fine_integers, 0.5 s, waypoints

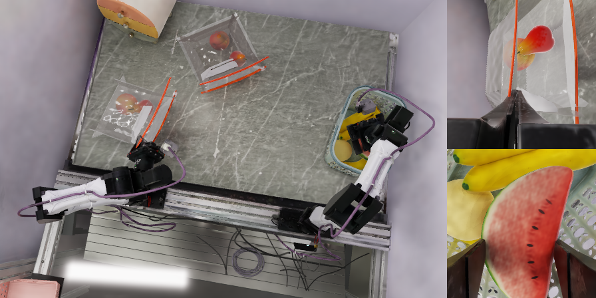R 301 -442 116, 34 8 -94, 50 -86 11, 71. L 172 289 181, 93 13 -36, -18 -67 -72, 2. Camera -52 -11 1371, 19 3 -98, 17 -99 0
30102,-44169,11636,29616,8251,5531,7103,17239,28913,18086,-20608,8015,-13316,168

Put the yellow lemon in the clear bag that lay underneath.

33143,-44164,12136,28314,11567,8497,6586,17208,28954,18088,-20624,7870,-13316,57
